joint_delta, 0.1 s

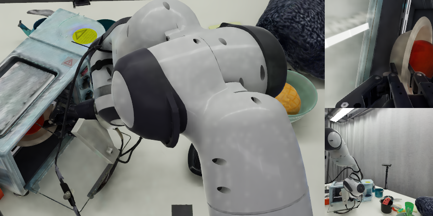R joints 17 40 8 -109 100 137 -58, 562 411 80, 13 86 -50, 5 50 87, 19. Camera -122 144 955, 65 -1 -76, -2 -100 0

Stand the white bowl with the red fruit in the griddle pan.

R480509505497525453465499
